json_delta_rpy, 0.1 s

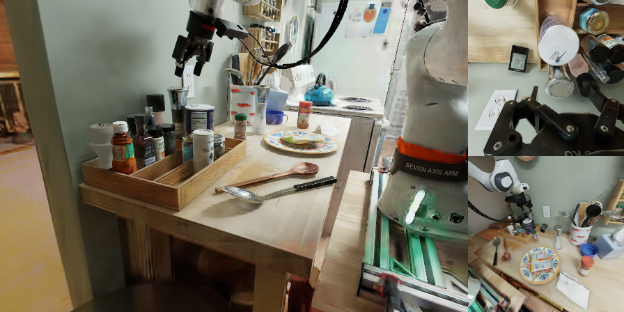R 607 2 234, 34 3 -94, -6 100 2, 88. Camera 109 649 293, 43 -83 -35, -88 -47 3

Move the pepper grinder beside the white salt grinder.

{}
